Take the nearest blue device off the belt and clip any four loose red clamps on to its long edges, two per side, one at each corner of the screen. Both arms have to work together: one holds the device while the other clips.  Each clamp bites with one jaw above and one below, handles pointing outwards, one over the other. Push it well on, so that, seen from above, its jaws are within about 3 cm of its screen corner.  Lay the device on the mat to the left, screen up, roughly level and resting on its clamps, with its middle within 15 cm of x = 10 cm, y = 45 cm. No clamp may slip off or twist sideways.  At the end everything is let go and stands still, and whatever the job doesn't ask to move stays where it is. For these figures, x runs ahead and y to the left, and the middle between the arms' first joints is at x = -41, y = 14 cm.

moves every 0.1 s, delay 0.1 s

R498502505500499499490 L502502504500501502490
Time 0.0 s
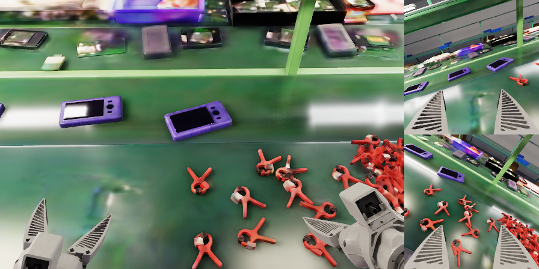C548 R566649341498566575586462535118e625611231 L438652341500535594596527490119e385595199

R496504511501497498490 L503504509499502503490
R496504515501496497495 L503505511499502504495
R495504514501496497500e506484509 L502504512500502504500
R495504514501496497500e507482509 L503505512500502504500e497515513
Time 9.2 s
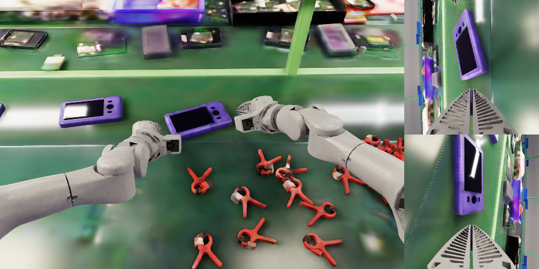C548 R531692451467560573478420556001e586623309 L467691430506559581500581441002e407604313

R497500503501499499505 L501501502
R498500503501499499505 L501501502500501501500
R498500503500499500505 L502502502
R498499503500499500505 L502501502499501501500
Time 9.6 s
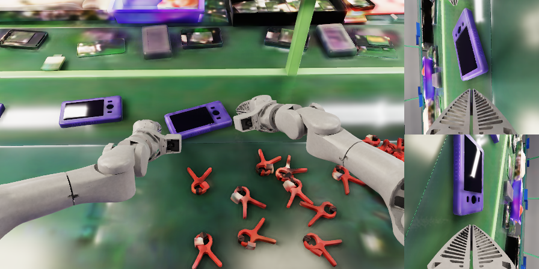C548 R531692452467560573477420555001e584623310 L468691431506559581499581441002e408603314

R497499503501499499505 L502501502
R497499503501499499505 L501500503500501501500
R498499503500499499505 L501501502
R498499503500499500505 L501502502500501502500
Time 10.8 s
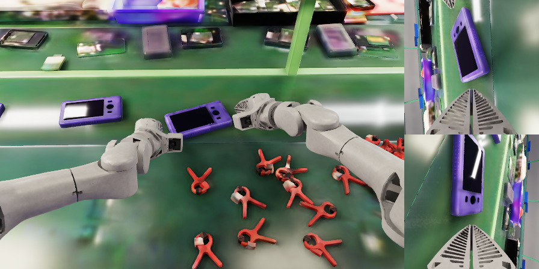C548 R529693455466560573475420554001e580622312 L468692432506559580496580441002e410603315

R500499500500500500505
R500499500500500500505
R501500500500500500505
R501500500500500500505
R500500500500500500505
R498505503501500500505 L502504504
R497509505501500500505 L503509507
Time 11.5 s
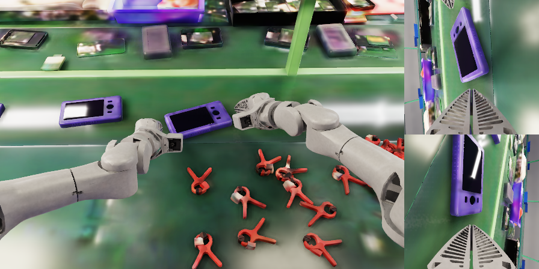C548 R530693455466560573475420554001e580622312 L468692433506559580496580441002e410603315

R493512505501500500505 L504512508501500500500
R493511505501500501505 L504512508
R491511501501499501505 L506511505
R490511497500499500505 L508510503
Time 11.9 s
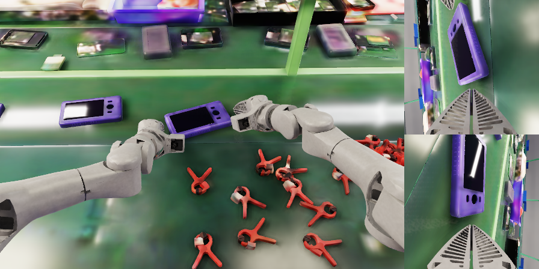C548 R528697458466558574476419553001e574623314 L470697436506559580496581441002e414605316

R488509495500499500505 L510507503
R488507494500500500505 L511504503
R489505494500500500505 L512500504
R490505494500500500505 L511499504
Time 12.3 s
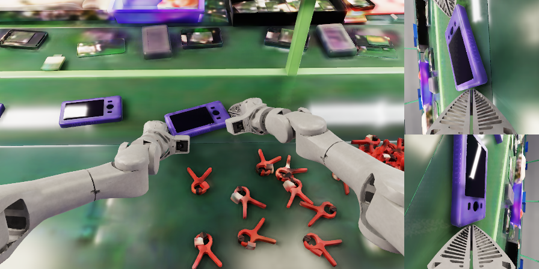C548 R524698456466557574476418552001e573624313 L473699437506559580496581441002e418606317

R490504492499500499505 L505499501
R486503489498499500505 L502498498
R482502487498498500505 L497497496
R480501486498498500505 L494496495499501499500
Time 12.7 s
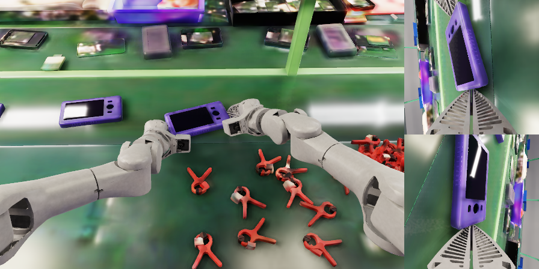C548 R523698454468559574475419553001e575624312 L471699437505559581496581441002e418606317

R479500485498498500505 L493496494
R483501488499498501505 L497495496
R484502488499499501505 L498497496499502499500
R483502487499499500505 L497498495
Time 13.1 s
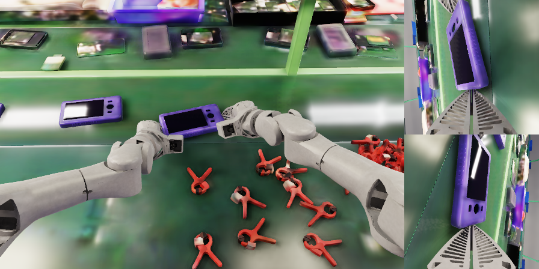C548 R519697451468560573474420554001e577625311 L467698436504560580496580440002e413605316

R481502486498499500505 L494498495499501499500
R481502486498499500505 L494498494498501499500
R481502486498499501505 L494498494
R484503488499498501505 L497498496
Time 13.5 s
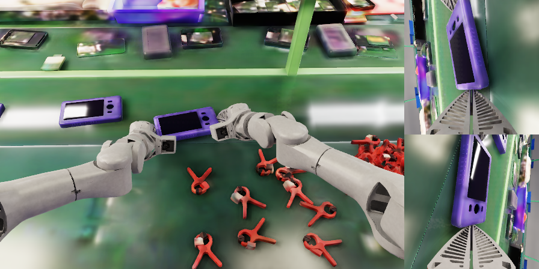C548 R514697447469562572474421556001e578626310 L461698434504562579496579438002e409603315

R484503488499500500505 L498499495499501499500
R483503487499501500505 L497499494
R481503486498501500505 L494499494498501499500
R481503486498501500505 L494499494
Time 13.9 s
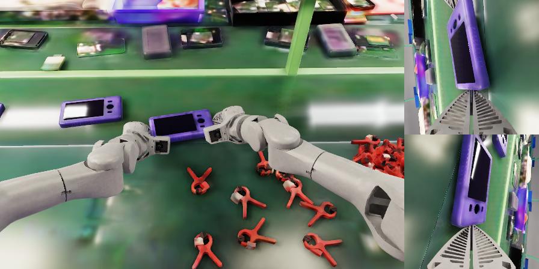C548 R510697444471563572475422558001e578626310 L458698432504563578496578437002e406602313

R480502486498502500505 L493498494
R483503488499501500505 L496499495499501499500
R483503488499501500505 L496500494
R483503487498501500505 L495500494498502499500
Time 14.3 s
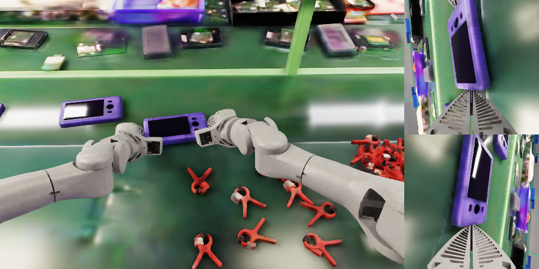C548 R506697440474564572477423560001e576627310 L453697431504564577496577436002e402600311

R480502486498501500505 L493500493
R480502487499501500505 L493498494498501500500
R481502487499501500505 L493499493
R484502489499501501505 L496498496e492501493
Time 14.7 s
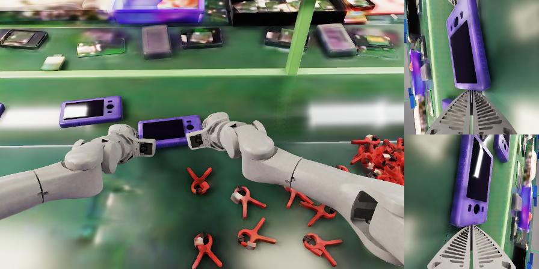C548 R502697437476565572478424561001e574628310 L449698428504566575495575434002e399599309

R484502489499501501505 L495499495e491501492
R483502488498501500505 L495501493498502499500
R481502487498501500505 L493501492498502499500
R480502487498500500505 L492498494
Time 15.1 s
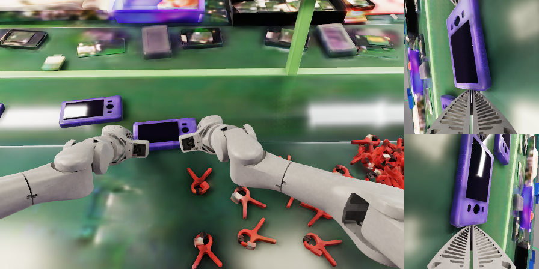C548 R498697434479566572480425563001e571629310 L445698427505567574494574433002e396598307

R479502486498500500505 L491499494499502499500
R483501488498500500505 L494499495
R482501488498500500505 L493500494498502499500
R481501488498500500505 L493500492
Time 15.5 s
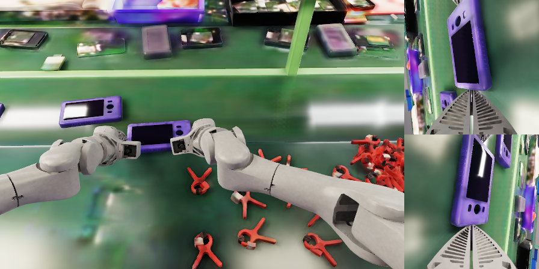C548 R494697430481568571481427565001e567629310 L441697425507568573493573433002e393596304

R479501487498500501505 L490500491498501500500
R479501487498500501505 L490500491498501500500
R480501487498500500506 L491500492498502500500
R483502489499499500506 L494500494
